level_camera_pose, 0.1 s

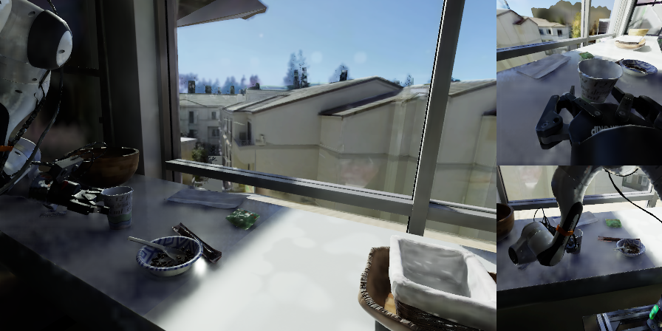R -405 311 778, 94 31 14, 15 -1 -99, 87. Camera 374, 0 22 98, 100 -2 0
R399578445594531514515499401087

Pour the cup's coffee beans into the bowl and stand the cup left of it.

R402581444593534514515500401087
